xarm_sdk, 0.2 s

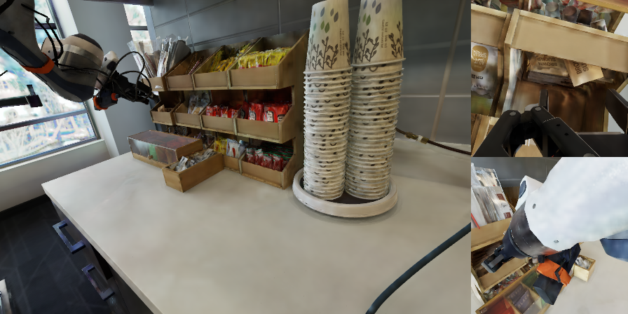R 673 364 232, 82 -2 -58, -11 97 -19, 65. Camera 208 -504 329, 66 65 -38, 66 -75 -12
arm.set_servo_cartesian([673.1, 364.3, 232.3, -161.6, 52.5, -158.6])
arm.set_gripper_position(624)

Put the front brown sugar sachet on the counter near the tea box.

arm.set_servo_cartesian([690.7, 374.8, 232.2, -179.7, 54.5, -180.8])
arm.set_gripper_position(627)
